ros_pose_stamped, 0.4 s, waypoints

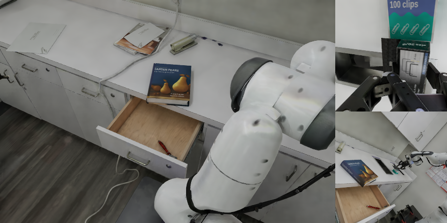R 662 -223 105, 34 20 -92, -94 9 -33, 46. Camera -200 2 860, 59 27 -76, 42 -91 1
pose: {position: {x: 0.6619, y: -0.2229, z: 0.1047}, orientation: {x: -0.672, y: 0.713, z: -0.044, w: 0.197}}
gripper: {position: 0.0456}

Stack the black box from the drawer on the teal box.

pose: {position: {x: 0.6611, y: -0.3010, z: 0.1002}, orientation: {x: -0.680, y: 0.708, z: -0.042, w: 0.188}}
gripper: {position: 0.0055}
